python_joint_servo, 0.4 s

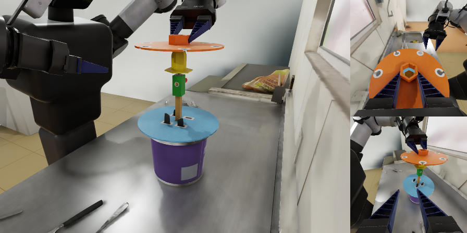R joints 22 -92 -41 -121 18 -55 22, 313 -157 339, 24 93 -26, 97 -25 0, 50. L joints 40 153 56 -77 12 -62 -11, 431 7 392, 3 -88 -47, -100 -4 1, 45. Camera 666 -477 424, -42 81 -41, 89 46 0
right.servo_j([0.378, -1.612, -0.721, -2.111, 0.321, -0.962, 0.390])
right.gripper.move(0.050)
left.servo_j([0.700, 2.672, 0.972, -1.344, 0.215, -1.086, -0.191])
left.gripper.move(0.045)

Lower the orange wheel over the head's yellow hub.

right.gripper.move(0.051)
left.servo_j([0.702, 2.659, 0.968, -1.373, 0.212, -1.061, -0.183])
left.gripper.move(0.000)
